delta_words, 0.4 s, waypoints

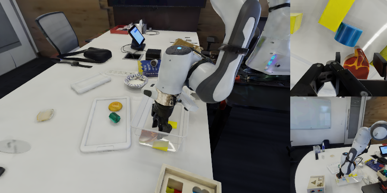R 50 482 401, -13 99 -3, 27 1 -96, 58. Camera 510, 0 60 80, 100 0 0

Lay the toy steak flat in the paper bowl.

R left 5 down 7 near 3 tipnear 1 close 4
